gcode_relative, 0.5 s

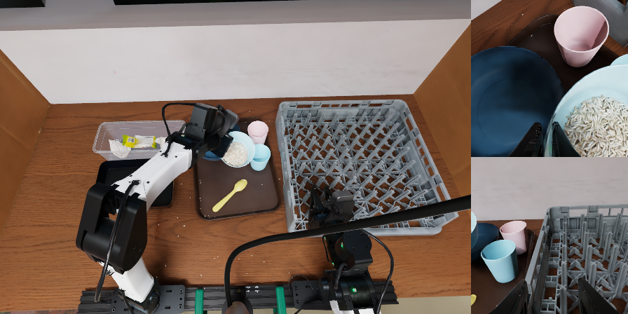R 245 -231 195, 99 10 -11, 9 -99 -7, 33. L 451 28 168, 58 -39 -72, -62 -78 -8, 7. Camera -13 2 849, 50 -1 -87, -3 -100 -1

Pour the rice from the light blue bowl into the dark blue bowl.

T1 G91 G1 X8.9 Y4.9 Z15.5 A2.8 B1.6 C-0.1 S31.6
T2 G91 G1 X59.6 Y39.1 Z-10.2 A3.2 B-7.4 C0.7 S0.0
